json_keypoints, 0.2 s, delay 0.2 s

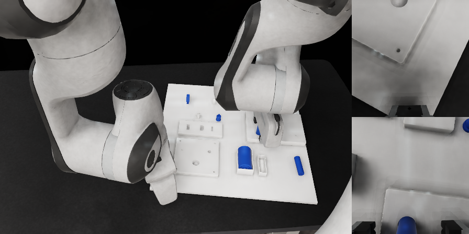R 481 -267 35, 0 0 -100, 100 -4 0, 57. L 359 10 24, 2 -10 -99, -95 -30 1, 0. Camera -121 3 710, 70 -6 -71, -8 -100 0
{"right": {"points": [480.8, -267.0, 155.1, 442.3, -265.6, 35.1, 519.0, -268.5, 35.1]}, "left": {"points": [356.1, 22.0, 143.5, 349.4, 6.9, 24.2, 368.5, 12.9, 24.1]}}

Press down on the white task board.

{"right": {"points": [479.7, -267.0, 157.4, 440.4, -265.4, 37.4, 518.8, -268.2, 37.4]}, "left": {"points": [358.1, 20.3, 137.8, 351.3, 4.4, 18.6, 370.4, 10.3, 18.5]}}
